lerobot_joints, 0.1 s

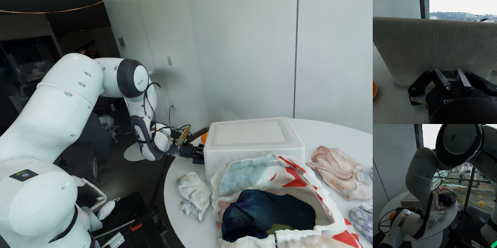R joints 35 52 11 -105 -90 99 -26, 563 243 41, 69 -66 -29, -69 -73 1, 46. Camera 188 -392 556, 36 85 -40, 87 -46 -20
{"j1.pos": 35.5, "j2.pos": 51.7, "j3.pos": 11.2, "j4.pos": -104.7, "j5.pos": -89.8, "j6.pos": 98.6, "j7.pos": -26.2, "grip.pos": 52}

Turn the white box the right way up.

{"j1.pos": 35.8, "j2.pos": 53.4, "j3.pos": 10.3, "j4.pos": -102.6, "j5.pos": -91.4, "j6.pos": 98.8, "j7.pos": -26.1, "grip.pos": 99}
